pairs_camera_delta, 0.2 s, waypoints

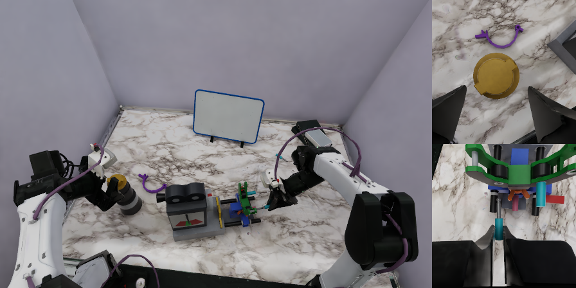R 180 201 741, -75 56 36, -24 -73 64, 10. L -326 134 700, 43 -8 90, 81 47 -35, 87. Camera 810, 3 -63 -78

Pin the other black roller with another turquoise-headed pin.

R: position x=-5 y=-7 z=-7 rotation rx=+1.2 ry=-1.4 rz=+1.6 grip=-10 | L: position x=+0 y=+0 z=+0 grip=-1
